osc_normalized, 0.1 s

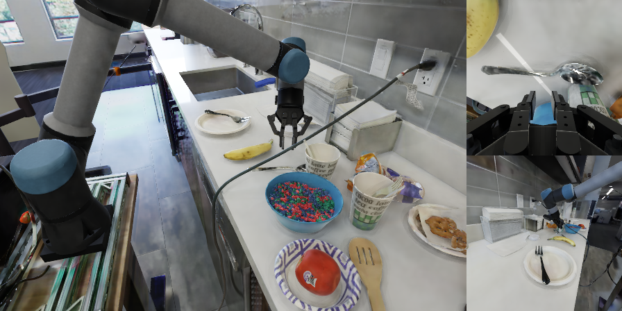R 591 87 83, -21 -54 -82, 93 -36 0, 22. Camera 308 -531 490, 15 82 -55, 98 -21 -4

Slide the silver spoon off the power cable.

[-0.018, -0.041, -0.065, 0.000, 0.000, 0.000, 0.48]
